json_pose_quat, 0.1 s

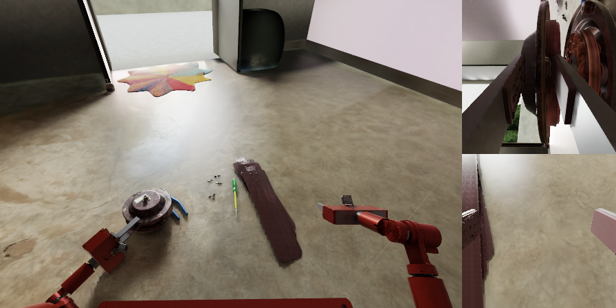R 609 -398 168, 75 1 -66, 0 -100 -1, 94. L 592 340 96, 85 -53 2, 2 0 -100, 23. Base. Camera 105 -1 832, 77 -2 -63, -2 -100 1
{"right": {"position": [0.609, -0.398, 0.168], "rotation": [0.005, -0.912, 0.004, -0.409], "gripper": 0.094}, "left": {"position": [0.592, 0.340, 0.096], "rotation": [0.349, -0.335, 0.614, -0.623], "gripper": 0.023}, "base": [0.000, 0.000, 0.000]}

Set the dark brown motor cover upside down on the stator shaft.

{"left": {"position": [0.592, 0.340, 0.095], "rotation": [0.348, -0.336, 0.616, -0.622], "gripper": 0.065}}
